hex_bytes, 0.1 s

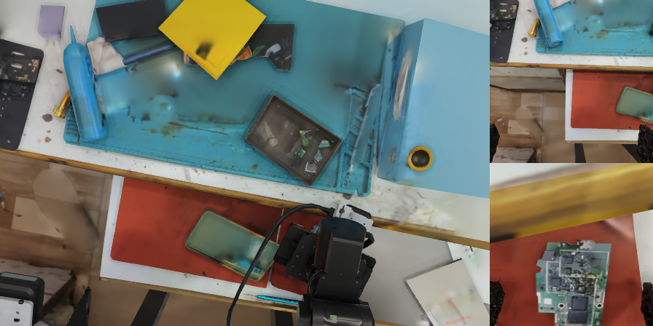R 106 833 -253, 5 99 10, 91 -1 -41, 93. L -228 544 -220, 8 87 48, 98 1 -17, 94. Camera 852, -2 99 -14, 100 2 0

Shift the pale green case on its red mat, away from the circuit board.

7DA8087827FC7D27BF012800800800800800800000
